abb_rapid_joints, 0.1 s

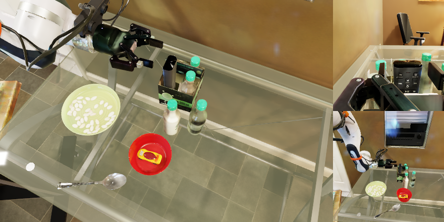R joints 13 29 23 -127 -124 95 -27, 635 200 198, 92 -39 -1, -39 -92 -1, 66. Camera 639 -186 633, 3 45 -89, 100 -7 0
MoveAbsJ [13.4,29.2,23.5,-127.1,-124.0,95.1,-27.4], vmax, fine, tool0;
g_MoveTo 66.2;

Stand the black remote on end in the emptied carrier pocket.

MoveAbsJ [13.6,26.2,24.6,-129.8,-121.4,94.5,-27.5], vmax, fine, tool0;
g_MoveTo 66.0;
